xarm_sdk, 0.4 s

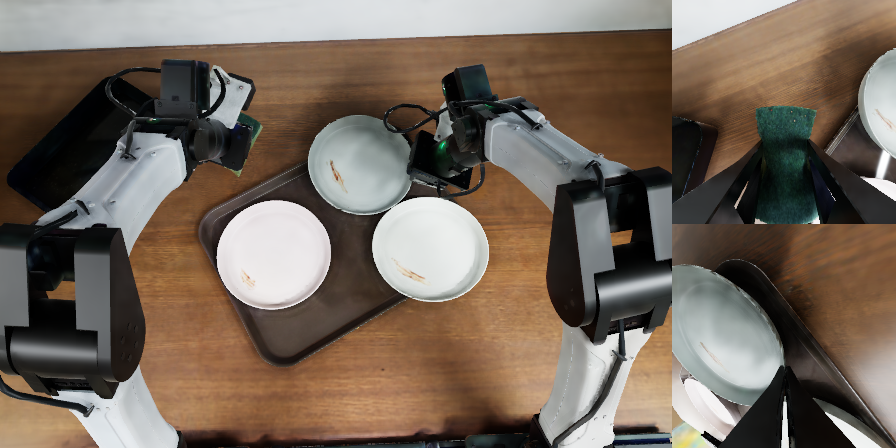R 444 -122 32, 17 33 -93, -24 -90 -37, 3. L 496 177 88, 52 -17 -84, -37 -93 -4, 43. Camera 69 26 789, 36 -1 -93, -4 -100 -1
right.set_servo_cartesian([444.2, -121.5, 32.5, -158.4, -4.0, -16.5])
right.set_gripper_position(25)
left.set_servo_cartesian([495.8, 176.5, 88.5, -177.5, -33.0, -23.2])
left.set_gripper_position(391)

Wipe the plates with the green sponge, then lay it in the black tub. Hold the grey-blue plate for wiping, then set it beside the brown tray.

right.set_servo_cartesian([444.4, -121.5, 32.6, -158.4, -4.0, -16.5])
right.set_gripper_position(0)
left.set_servo_cartesian([489.1, 108.3, 104.3, -174.5, -35.2, -31.7])
left.set_gripper_position(350)
